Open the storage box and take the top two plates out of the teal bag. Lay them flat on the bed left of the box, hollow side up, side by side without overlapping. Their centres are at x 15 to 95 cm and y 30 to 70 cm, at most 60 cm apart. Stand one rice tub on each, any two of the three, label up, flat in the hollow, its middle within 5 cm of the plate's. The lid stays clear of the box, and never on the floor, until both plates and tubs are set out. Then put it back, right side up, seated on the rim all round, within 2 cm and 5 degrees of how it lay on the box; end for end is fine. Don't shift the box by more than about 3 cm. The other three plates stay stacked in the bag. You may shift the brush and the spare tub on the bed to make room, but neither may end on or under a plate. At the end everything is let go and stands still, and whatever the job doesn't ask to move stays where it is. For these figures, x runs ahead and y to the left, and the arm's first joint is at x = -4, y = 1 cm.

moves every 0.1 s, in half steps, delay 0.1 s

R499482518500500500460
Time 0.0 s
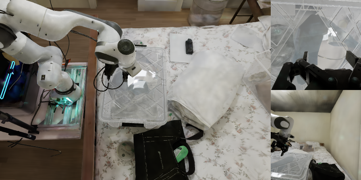C563 R485721392495596527505473596088e377613378

R497466538500500500460
R496446558500500500460
R495430572500502500460
R499426582500502500460
R501428586498504500470
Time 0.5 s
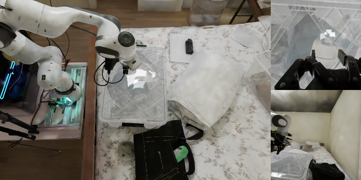C563 R486716399495596526503474597052e376613379

R505436584498504502480
R511446588496504502490
R517452591494502502500
R521460589492502504500
R527466589490502504500
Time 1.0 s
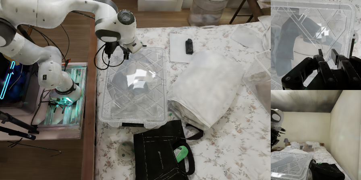C563 R487706414497597523503477597027e375613380

R533470589488502506500
R535474583488502506500
R537476583486502505500
R539476583486502503500
R537474581486502503500
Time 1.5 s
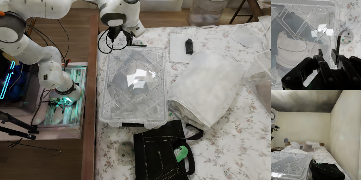C563 R491702430496598518502482598027e381613383

R537472583484502503500
R539472585484502503500
R539472585484502503500
R537474579486502505500
R536478569488502506500
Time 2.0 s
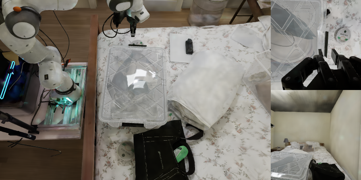C563 R496698447497600509502491600027e392613388

R534480559490502504500
R527484539492504504500
R521486531492504502500
R517486527492504502500
R515484527492502502500
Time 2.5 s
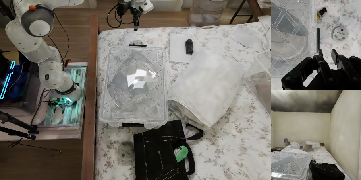C563 R500696456496600505502495600027e401615392

R511484524494502502500
R511486522494502502500
R511488520494502502500
R511488518494502502500
R511488518494502502500
